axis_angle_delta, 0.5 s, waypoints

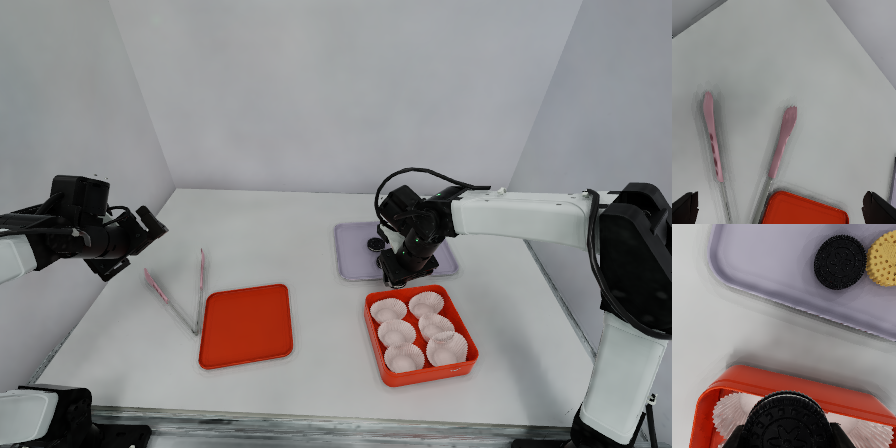R 316 -134 100, 26 14 -95, 41 -91 -2, 46. L 314 389 182, 69 0 -72, 49 -73 47, 96. Camera -167 -9 655, 76 1 -64, 3 -100 1

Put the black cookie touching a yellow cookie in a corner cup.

right position: -2.5 0.9 1.0; rotation: 0.01 -0.45 -0.89 7.3; gripper: 3.0
left position: 0.0 0.0 0.0
